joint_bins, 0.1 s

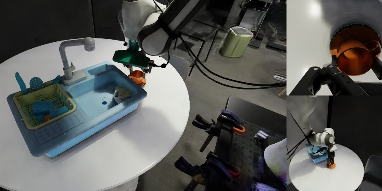R joints -17 36 7 -111 -28 147 93, 606 -142 45, 1 -20 -98, 99 16 -3, 58. Camera 320 428 520, 29 -67 -69, -87 -48 10

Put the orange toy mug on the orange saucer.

128 128 128 128 128 129 128 56
